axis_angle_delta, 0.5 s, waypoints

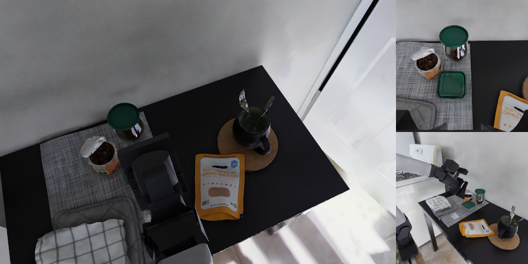R 369 0 175, 75 1 -66, 2 -100 1, 49. Camera 152 -6 780, 44 -18 -88, -37 -93 0

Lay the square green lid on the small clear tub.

position: -0.3 -0.1 1.2; rotation: 0.22 -0.67 -0.71 2.1; gripper: 5.0
